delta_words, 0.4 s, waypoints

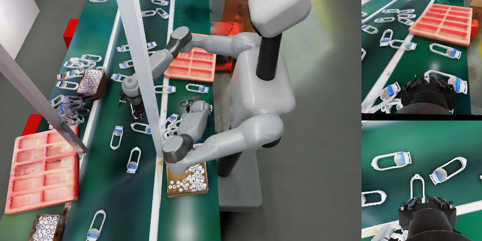R -225 1193 715, 0 100 0, 23 0 97, 19. L 64 1217 818, -15 76 63, 97 0 23, 17. Camera 1272, 0 86 51, 100 0 0

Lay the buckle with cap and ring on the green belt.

R tipaway 0 open 1 L left 7 down 10 away 26 tipaway 0 close 14
